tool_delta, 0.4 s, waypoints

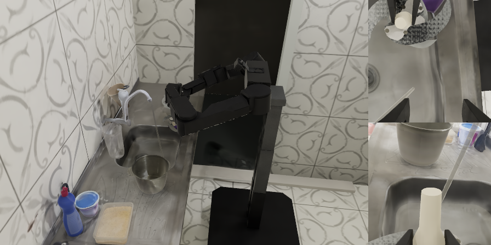R -56 1063 1641, -31 18 -93, -95 -16 28, 22. L -38 961 1544, 9 93 36, 97 0 -24, 38. Camera 1226, 0 56 83, 100 0 0

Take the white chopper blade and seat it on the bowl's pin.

R513481519499517510478 L524495510499500505499
